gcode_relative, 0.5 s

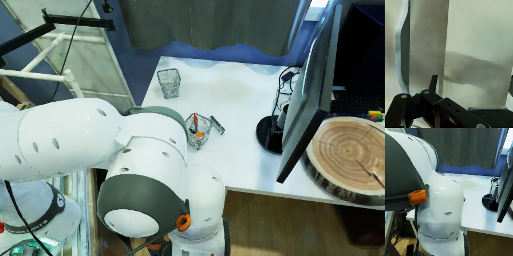R 368 -6 -111, 30 88 -36, 8 35 93, 88. Camera 303 -320 764, 20 59 -78, 95 -33 0

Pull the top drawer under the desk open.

G91 G1 X-24.2 Y-62.9 Z7.8 A-15.4 B4.2 C9.2 S87.6
